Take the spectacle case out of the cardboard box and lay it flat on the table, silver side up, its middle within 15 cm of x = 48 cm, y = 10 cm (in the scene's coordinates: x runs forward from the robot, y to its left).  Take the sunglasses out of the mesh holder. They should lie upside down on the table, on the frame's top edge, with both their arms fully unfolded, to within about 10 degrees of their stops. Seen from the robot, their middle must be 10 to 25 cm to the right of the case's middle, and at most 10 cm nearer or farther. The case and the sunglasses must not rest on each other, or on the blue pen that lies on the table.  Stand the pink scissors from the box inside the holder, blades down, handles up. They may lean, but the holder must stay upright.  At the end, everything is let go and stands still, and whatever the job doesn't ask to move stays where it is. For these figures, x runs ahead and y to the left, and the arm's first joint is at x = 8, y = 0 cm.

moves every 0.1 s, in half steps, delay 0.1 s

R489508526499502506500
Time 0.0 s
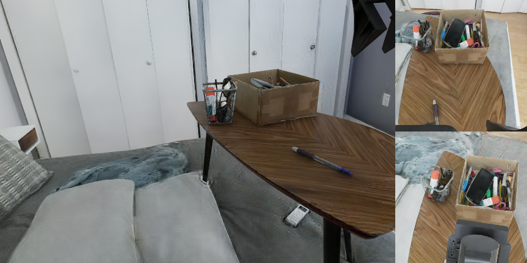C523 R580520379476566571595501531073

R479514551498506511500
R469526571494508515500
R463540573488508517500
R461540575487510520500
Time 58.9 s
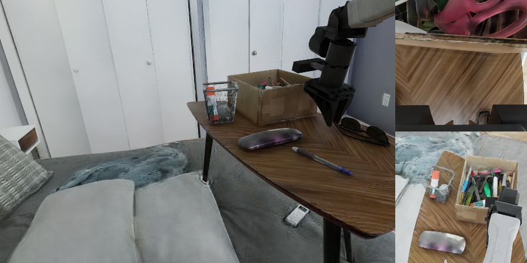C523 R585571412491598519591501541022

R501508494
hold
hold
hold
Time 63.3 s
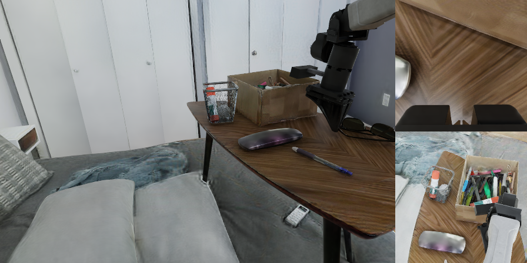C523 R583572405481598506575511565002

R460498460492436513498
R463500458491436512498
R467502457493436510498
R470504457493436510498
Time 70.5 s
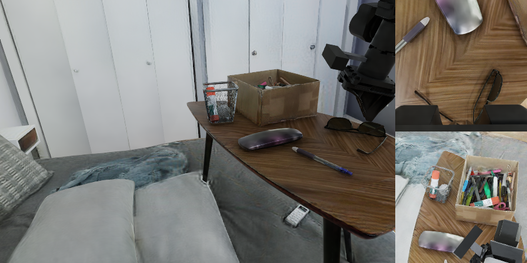C523 R594560391478595522522483596013

R525486496517532510500
R524488492513528508500
R519488488508520504500
R515490486504512502500
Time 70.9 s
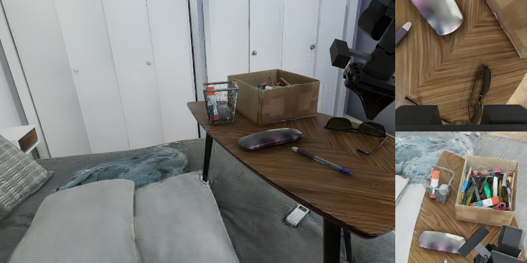C523 R596559392477592531534477591013

R512490489504508502500
R513490490504506502500
R513490490504506502500
R510490493504506502500
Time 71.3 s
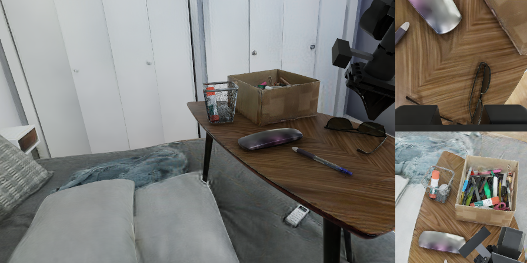C523 R596559391478592532537477590013

R505494496
hold
hold
hold
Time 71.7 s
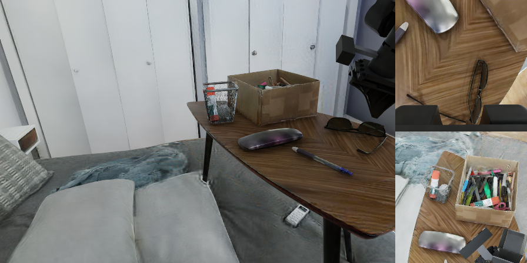C523 R597558390478591534539476589013

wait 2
R505508506500494500500
R508514511500490500500
R511518512499486498500
R504520509497486500500
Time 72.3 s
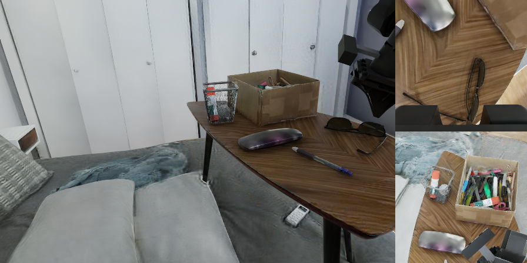C523 R599558391478591536539474589013

R499524508496484501500
R497528510494484502500
R498532511494482502500
R498530514497482502500
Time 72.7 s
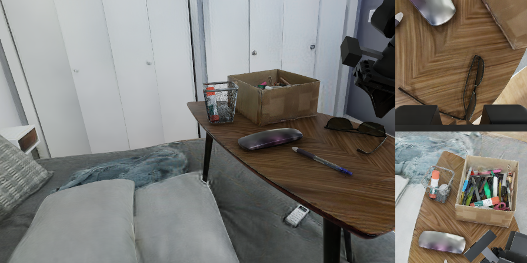C523 R601559392478591535535474590013

R496524515497482502500
R493522510497486502500
R490520507495490504500
R490516507495492504500
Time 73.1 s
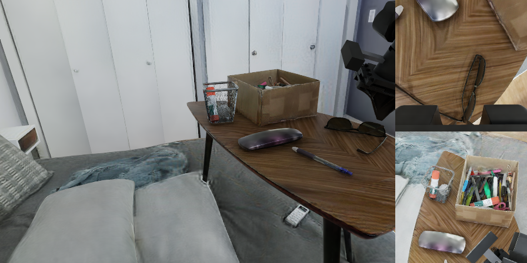C523 R602560393477591534531474591013

R490516507497492502500
R490516507497492502500
R493510508497494502500
R493500508
